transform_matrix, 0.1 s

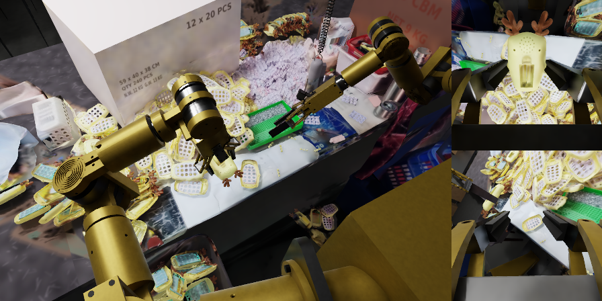R 425 -50 214, 23 65 -72, 60 -68 -42, 62. L 404 146 179, 10 -22 -97, -12 97 -23, 66. Camera -33 356 927, 52 -26 -81, -46 -89 0
right matrix: 0.768 0.597 0.230 0.425 0.335 -0.682 0.651 -0.050 0.546 -0.423 -0.724 0.214; gripper: 0.062
left matrix: -0.988 -0.119 0.101 0.404 -0.138 0.966 -0.220 0.146 -0.072 -0.232 -0.970 0.179; gripper: 0.066

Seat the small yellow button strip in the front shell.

right matrix: 0.896 0.388 0.217 0.432 0.258 -0.851 0.457 -0.056 0.362 -0.354 -0.862 0.188; gripper: 0.057
left matrix: -0.987 0.116 0.116 0.404 0.095 0.981 -0.169 0.161 -0.133 -0.156 -0.979 0.134; gripper: 0.055
